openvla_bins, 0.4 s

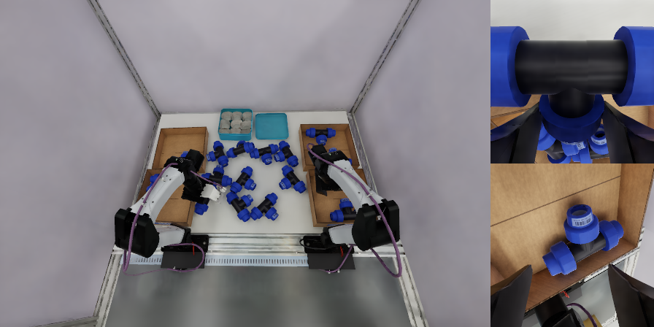R 376 117 902, 53 34 77, 84 -15 -52, 75. L -210 132 939, 20 54 82, -34 82 -46, 55. Camera 981, -5 -49 -87

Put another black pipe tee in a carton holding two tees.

87 115 144 154 128 176 225 100 118 135 128 118 112 42
